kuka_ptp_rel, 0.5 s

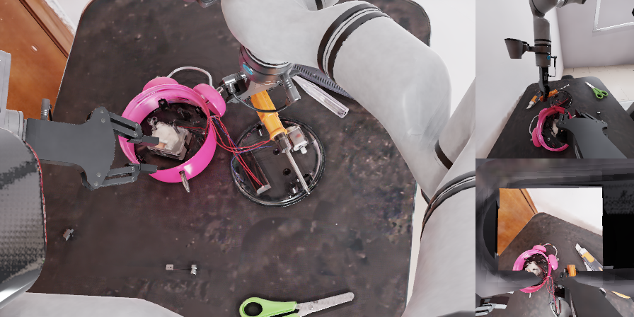R joints 53 115 -117 -54 -134 -59 193, 413 -26 60, 23 27 -93, 46 -88 -14, 20. L joints -18 -109 88 57 98 77 -69, 311 86 104, 11 -79 -61, -98 1 -20, 25. Camera 1 -200 847, 37 22 -90, 8 -98 -20

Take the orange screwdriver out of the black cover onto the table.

R: PTP_REL {A1 -9.40, A2 -2.65, A3 -4.10, A4 -14.63, A5 -9.02, A6 -4.59, A7 12.95}
R: GRIP(9.4)
L: GRIP(24.0)
